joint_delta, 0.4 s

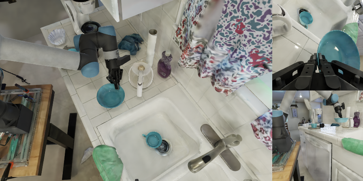R joints -172 -60 92 -121 -128 37, 643 74 137, 8 -61 -79, -50 -71 50, 4. Camera 703 -387 948, 4 46 -88, 100 -8 1

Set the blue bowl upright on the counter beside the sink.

R604503515535504578496
